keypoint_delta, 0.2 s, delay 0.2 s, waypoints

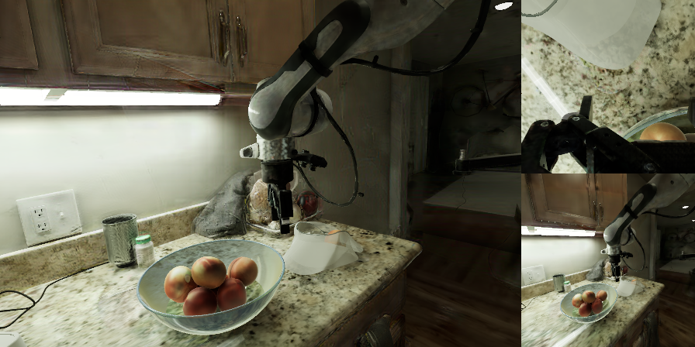R 32 245 640, 0 100 0, 17 0 -99, 88. Camera 380, -1 17 99, 100 7 0

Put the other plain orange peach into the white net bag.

R448491461461501484538500513
